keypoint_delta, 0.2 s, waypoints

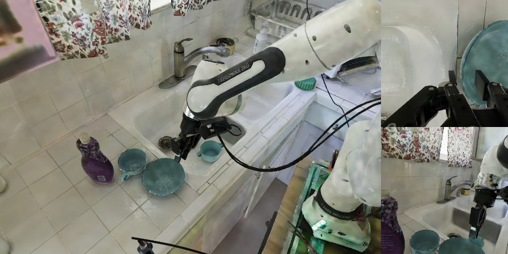R -35 691 503, -29 90 -32, -63 -43 -65, 30. Camera 761, 0 73 68, 100 0 0

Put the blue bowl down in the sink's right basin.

R494516495496498500502503505
